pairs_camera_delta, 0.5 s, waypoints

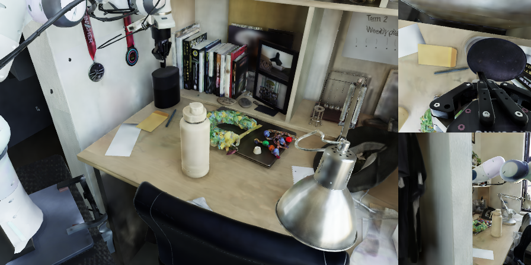R -150 -285 1217, -1 80 60, 38 -55 74, 0. Camera 683, 0 -81 -58

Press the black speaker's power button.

position x=-8 y=+9 z=+9 rotation rx=-1.4 ry=+1.1 rz=+0.3 grip=+1
